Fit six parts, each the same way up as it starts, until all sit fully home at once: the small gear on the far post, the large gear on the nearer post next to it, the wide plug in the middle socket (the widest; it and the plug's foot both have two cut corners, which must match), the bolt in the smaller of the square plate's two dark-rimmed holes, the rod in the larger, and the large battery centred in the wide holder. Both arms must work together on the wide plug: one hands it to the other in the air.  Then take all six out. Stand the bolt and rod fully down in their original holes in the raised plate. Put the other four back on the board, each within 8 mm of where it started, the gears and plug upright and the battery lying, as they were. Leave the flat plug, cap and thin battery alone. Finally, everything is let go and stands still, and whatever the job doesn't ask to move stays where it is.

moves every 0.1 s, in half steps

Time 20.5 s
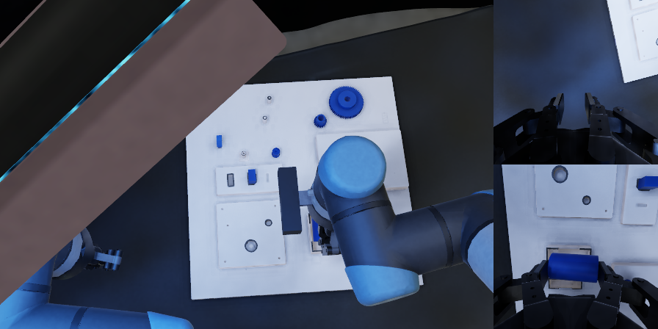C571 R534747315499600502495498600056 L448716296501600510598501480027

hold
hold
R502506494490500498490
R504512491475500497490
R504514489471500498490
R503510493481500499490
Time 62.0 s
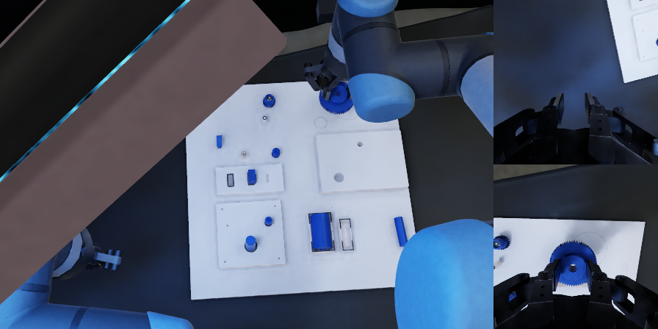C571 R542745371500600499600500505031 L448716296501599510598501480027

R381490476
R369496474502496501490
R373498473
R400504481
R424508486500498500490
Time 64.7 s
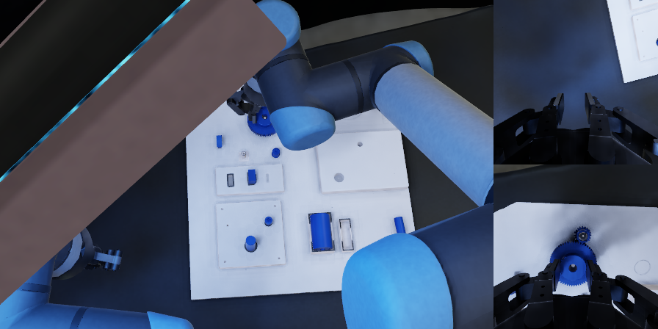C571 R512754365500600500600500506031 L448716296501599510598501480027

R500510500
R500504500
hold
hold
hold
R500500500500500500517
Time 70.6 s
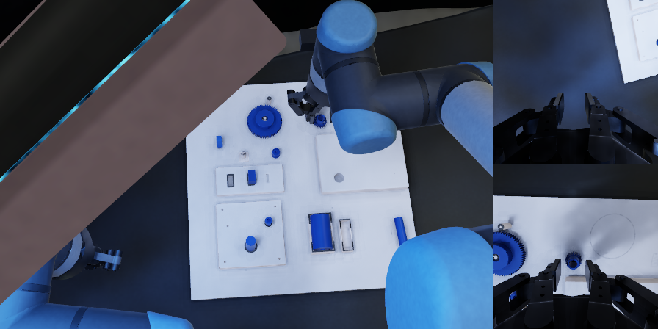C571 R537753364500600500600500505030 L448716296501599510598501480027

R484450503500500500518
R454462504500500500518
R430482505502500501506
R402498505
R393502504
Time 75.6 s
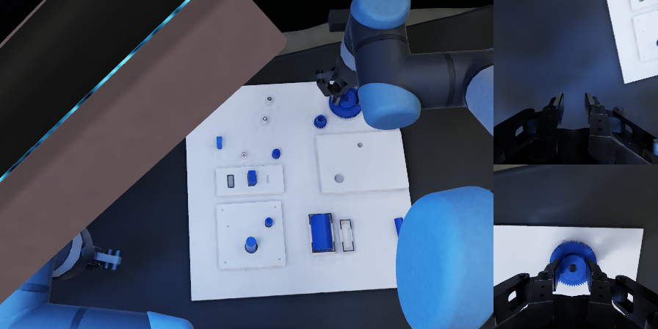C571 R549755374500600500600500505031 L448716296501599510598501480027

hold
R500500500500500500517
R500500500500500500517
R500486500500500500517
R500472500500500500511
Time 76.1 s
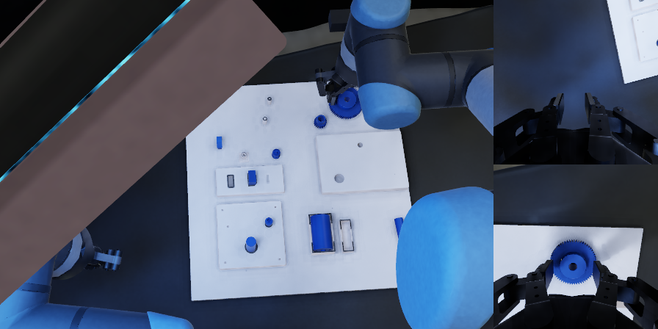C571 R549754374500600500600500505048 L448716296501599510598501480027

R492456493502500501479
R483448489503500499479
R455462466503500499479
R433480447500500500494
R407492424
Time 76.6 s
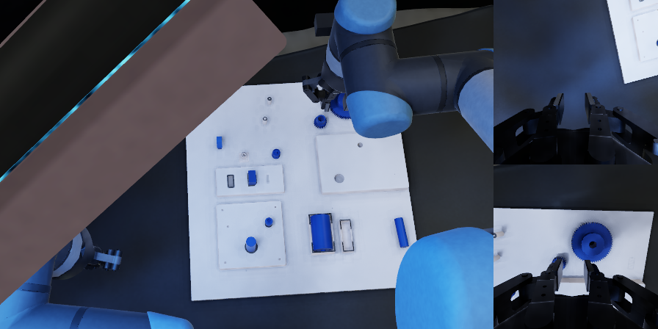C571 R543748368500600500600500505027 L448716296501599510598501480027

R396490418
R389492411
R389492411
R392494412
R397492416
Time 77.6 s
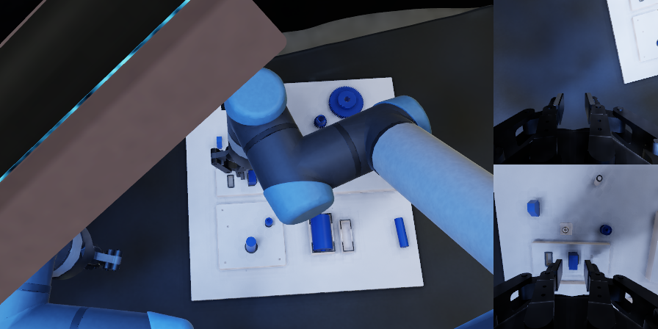C571 R506750338500600500600500505027 L448716296501599510598501480027

R498508499
hold
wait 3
R500508500
R500516500
R500524500500498500500
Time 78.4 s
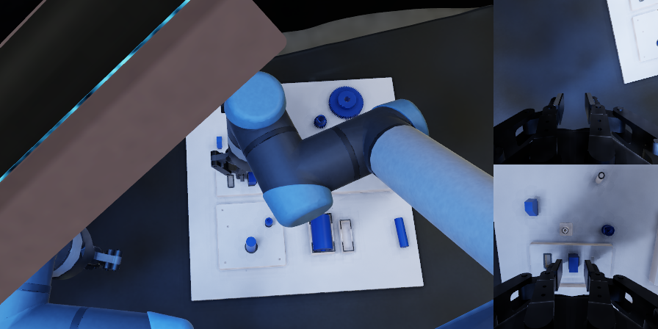C571 R506751338500600500600500505027 L448716296501599510598501480027

R500526500
R500520500
R500514500
R500506500
hold
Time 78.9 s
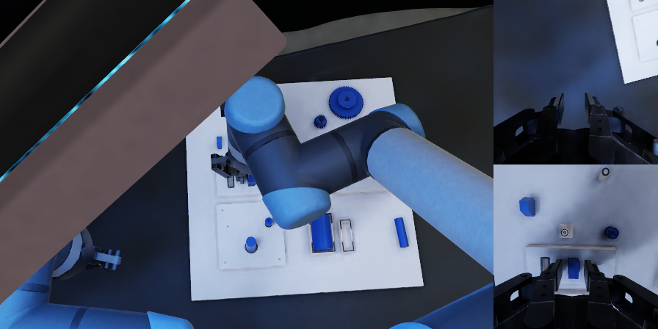C571 R506755338500600500600500506027 L448716296501599510598501480027

hold
hold
R500496500500500500473
R499494502500500500473
R499486502500500500475
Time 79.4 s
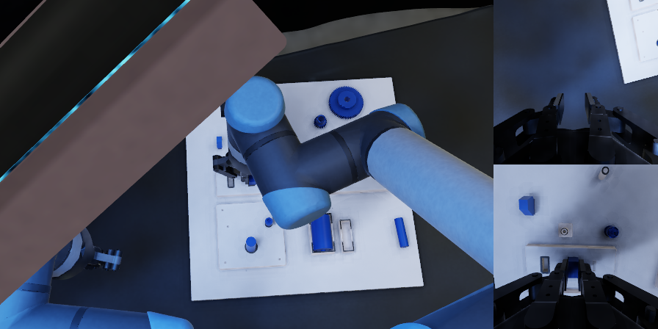C571 R506755338500600500600500506011 L448716296501599510598501480027

R499478504500500500489
R499466504502500501489
R499458504502500501489
R508444507
R517436513
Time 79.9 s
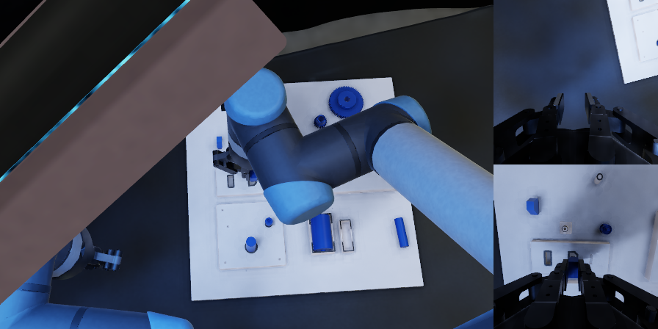C571 R507748338500600499600500506012 L448716296501599510598501480027

R547452529502498501490
R571474540
R602492554502496501490
R615494559502494501490
R624496562502494501490
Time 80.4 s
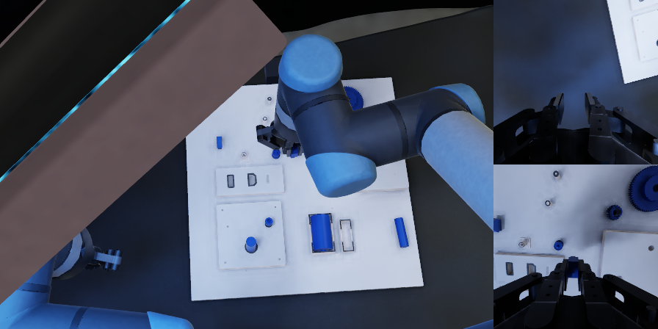C571 R523744346500600500600500508011 L448716296501599510598501480027

R624496562502494501490
R624496562
R624496562500496500490
R622496561500496500490
R618498560500494500490
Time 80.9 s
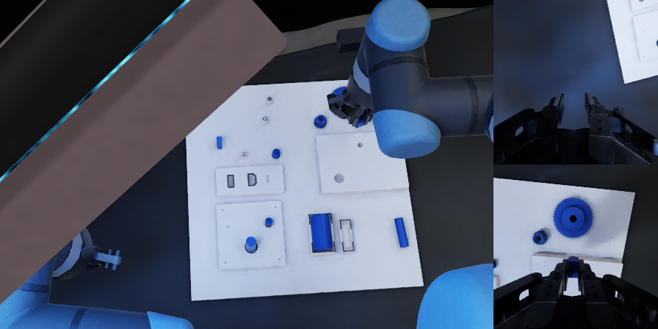C571 R554744361500600500599500513011 L448716296501599510598501480027

R596510547
R573520538
R537530521
R518534513
R504534506
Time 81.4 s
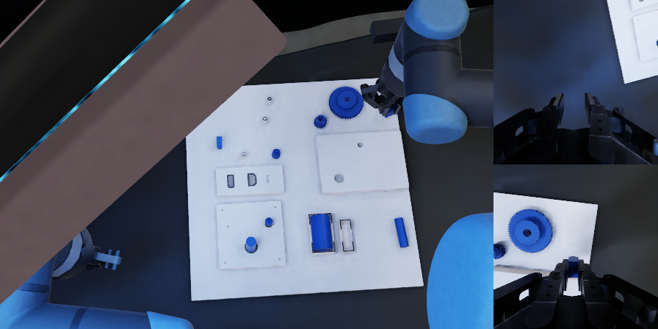C571 R566750367500600500599500514011 L448716296501599510598501480027

R503530503
R502522501
R502516501
R502506501
hold
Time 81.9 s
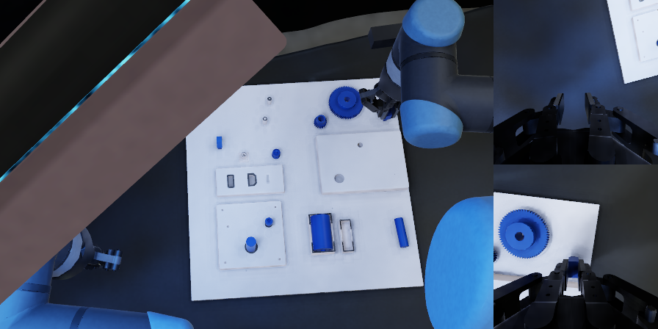C571 R566754367500600500599500514011 L448716296501599510598501480027

hold
hold
hold
R500500500500500500516
R500500500500500500516
R500486500500500500516
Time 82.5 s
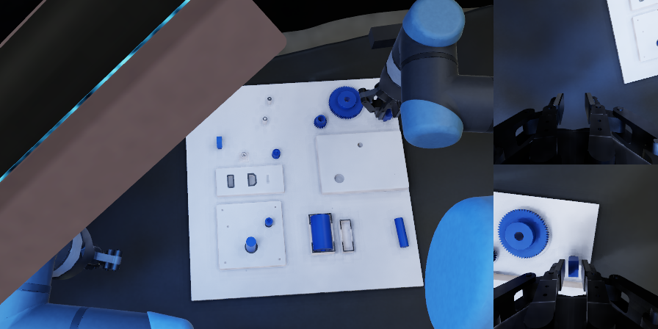C571 R566754367500600500599500514024 L448716296501599510598501480027

R500472500500500500506
R498444499500498500500
R496426499503496499500
R480434486503482499500
R466456472503468499500
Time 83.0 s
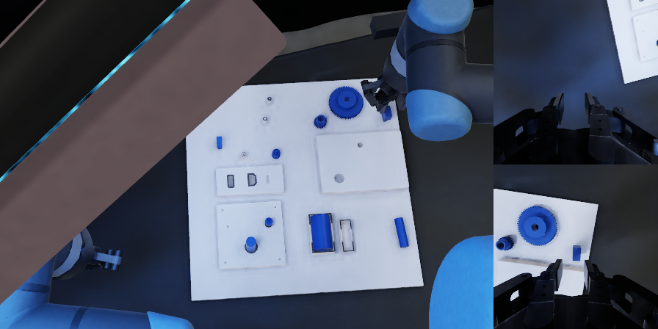C571 R565744365500600500599500517027 L448716296501599510598501480027

R442480450500446500500
R431488435500434500500
R418494422500424500500
R417496421502422501500
R415496421502422501500
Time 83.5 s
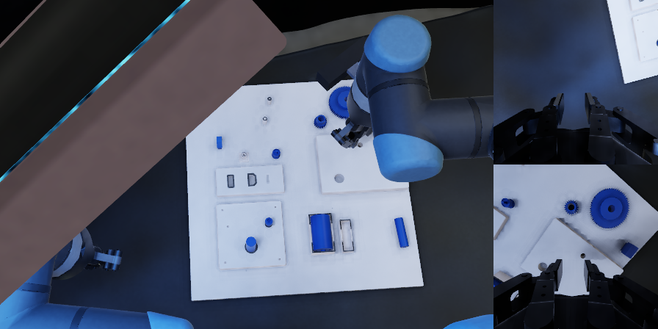C571 R548741349500600500574500568027 L448716296501599510598501480027

R417496421502422501500
R417494421500422500500
R417496421500422500500
R415496421501422498500
R415496419503422499500
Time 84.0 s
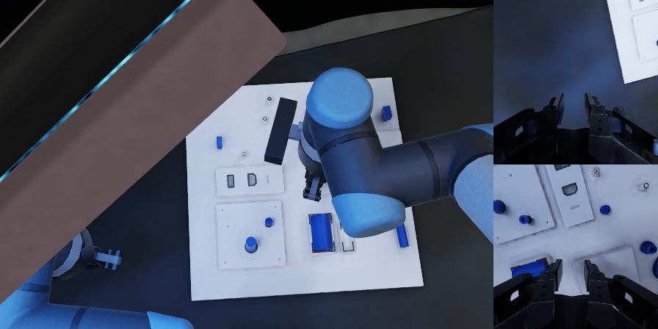C571 R529741331500600500521500598027 L448716296501599510598501480027

R415496419502422501500
R417496419502422501500
R418496422500426500500
R420496425500426500500
R435500439500442500500
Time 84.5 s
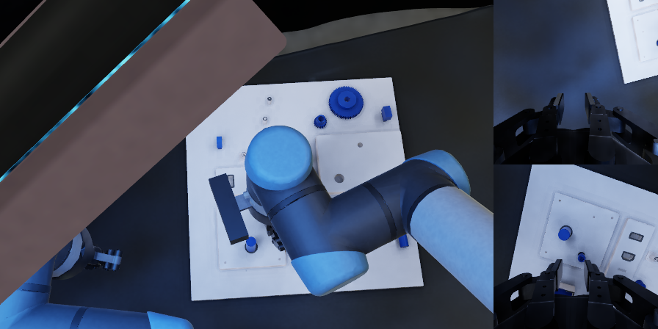C571 R513741314500600500467500594027 L448716296501599510598501480027

R451504456502454501500
R474514477502476501500
R487524489500488500500
R497520497
R497510497
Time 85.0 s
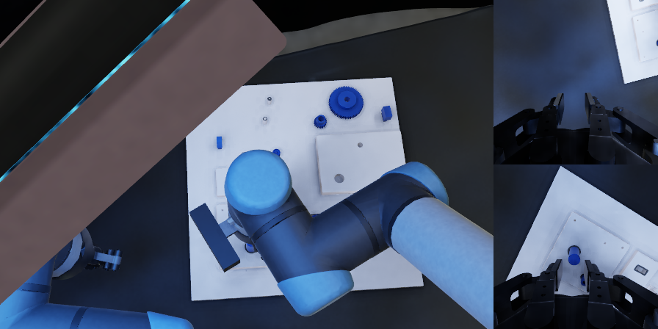C571 R507744309500600500449500586027 L448716296501599510598501480027

hold
hold
R498512499
R500522500
R500532500
R500532500
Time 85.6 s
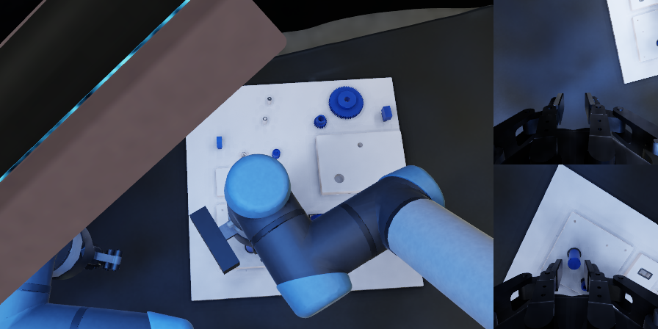C571 R506748308500600500448500586027 L448716296501599510598501480027

R500524500
R500514500
R500506500
hold
R500502500500500500473
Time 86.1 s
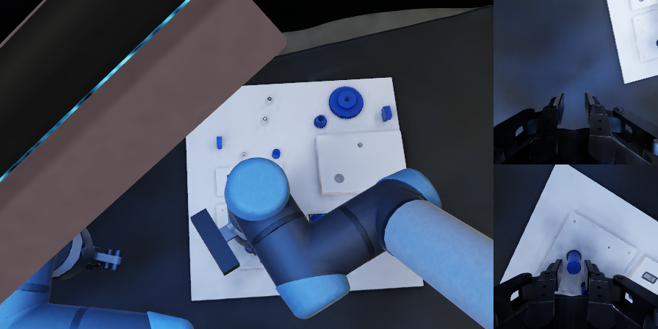C571 R506750308500600500448500586026 L448716296501599510598501480027

R500502500500500500473
R500502500500500500475
R501496498500500500485
R500498500500500500485
R501496498500500500485
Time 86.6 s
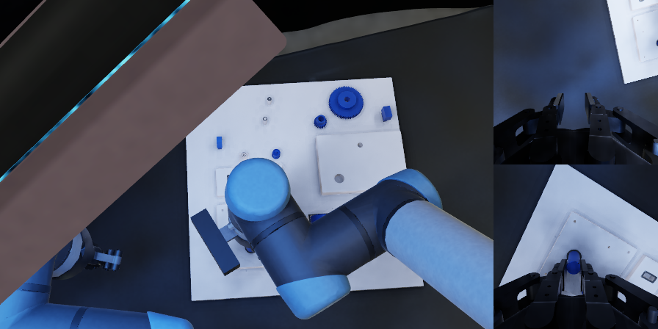C571 R506750308500600500448500586015 L448716296501599510598501480027

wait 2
R499494502
R497490501
R497482501
R497478501
R499458504
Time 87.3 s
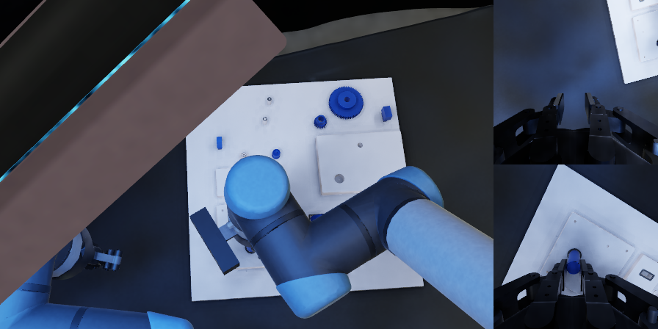C571 R506747308500600500448500586015 L448716296501599510598501480027

R499442504
R515438516502508501490
R532450529502516501490
R567472555502534501490
R590486573500548500490
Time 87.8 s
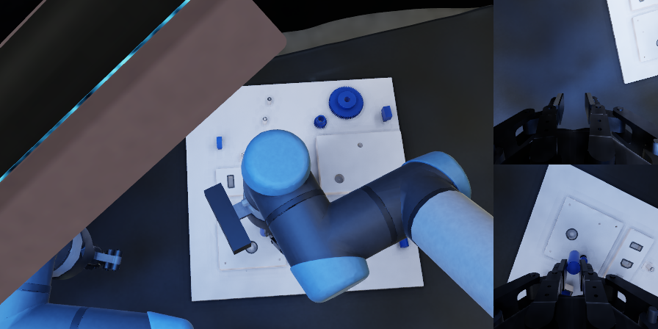C571 R514738314500600500460500592015 L448716296501599510598501480027

R613498586500558500490
R618500590500560500490
R615500586502558501490
R609498584502556501490
R581510563502542501490
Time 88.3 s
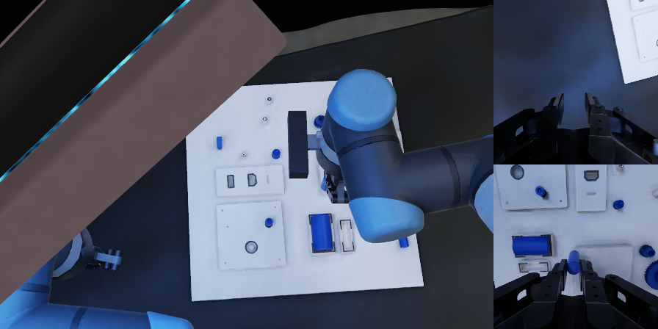C571 R540739332500600500504500600015 L448716296501599510598501480027

R559522548502530501490
R526530523500514500490
R512530513500506500490
R501520503
R501510503
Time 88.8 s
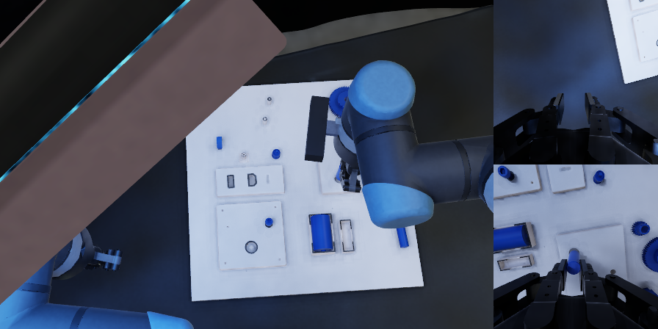C571 R545744337500600500514500599015 L448716296501599510598501480027

hold
hold
hold
R500502500
R500504500
R500504500
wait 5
R500504500
R498506499
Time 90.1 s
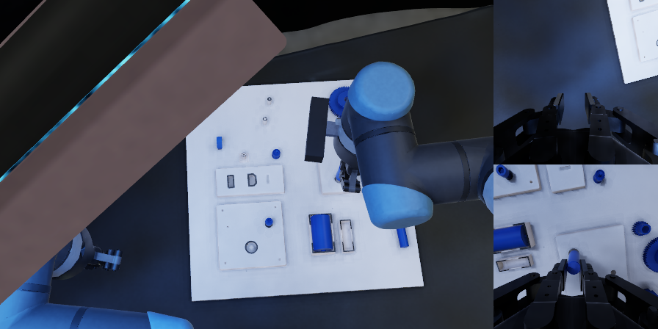C571 R545745337500600500514500599015 L448716296501599510598501480027

R498506499
R498504499
R500504500
hold
R501504498
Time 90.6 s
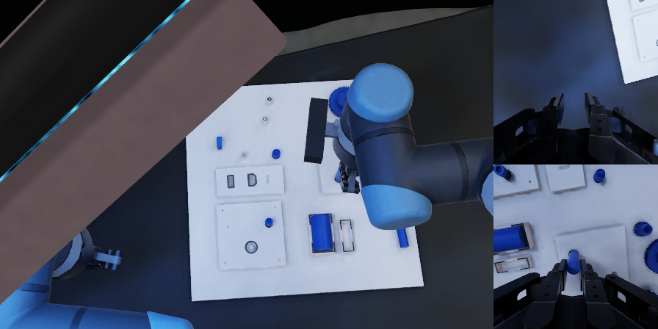C571 R545746337500600500514500599015 L448716296501599510598501480027

hold
hold
R500502500
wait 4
R500502500500496500490
R500502500500492500490
R500504500500494500490
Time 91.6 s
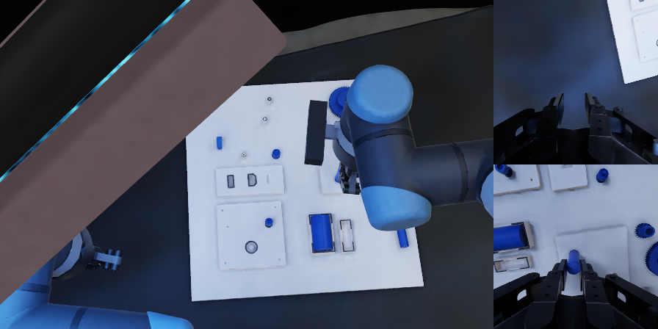C571 R545747337500600500512500599015 L448716296501599510598501480027

hold
hold
R500502500
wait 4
R500502500
R500504500
R500508500
